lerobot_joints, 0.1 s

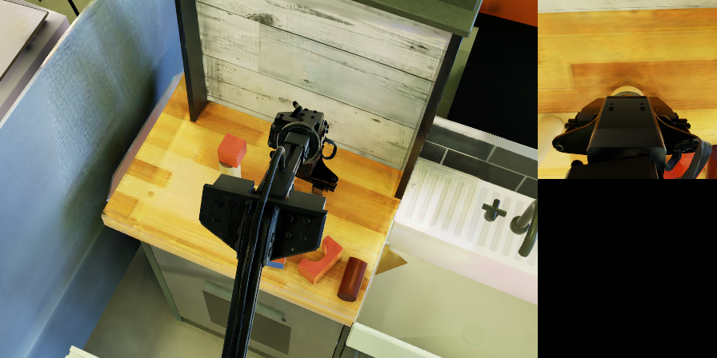R joints 10 43 -4 2 50 9, 390 69 24, -1 0 -100, -1 -100 0, 40. Camera -35 -73 912, 41 19 -89, 42 -91 0
{"j1.pos": 10.4, "j2.pos": 43.0, "j3.pos": -3.5, "j4.pos": 2.0, "j5.pos": 50.4, "j6.pos": 9.2, "grip.pos": 78}

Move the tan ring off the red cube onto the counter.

{"j1.pos": 10.0, "j2.pos": 44.0, "j3.pos": -3.7, "j4.pos": 2.0, "j5.pos": 48.5, "j6.pos": 9.2, "grip.pos": 0}
